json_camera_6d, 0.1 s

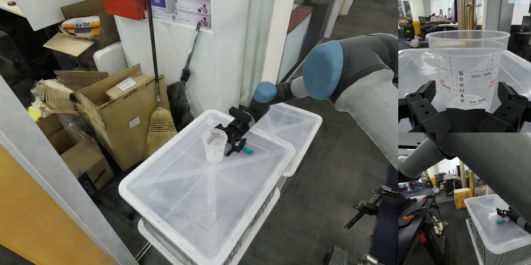R 69 61 896, -70 62 -36, -70 -47 54, 85. Camera 713, -5 -71 -70
{"arm": {"position": [0.069, 0.061, 0.896], "rotation": [-0.161, -0.626, -0.763, -0.698, -0.474, 0.537], "gripper": 0.085}}

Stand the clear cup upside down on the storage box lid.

{"arm": {"position": [0.067, 0.060, 0.893], "rotation": [-0.160, -0.624, -0.765, -0.700, -0.474, 0.534], "gripper": 0.085}}
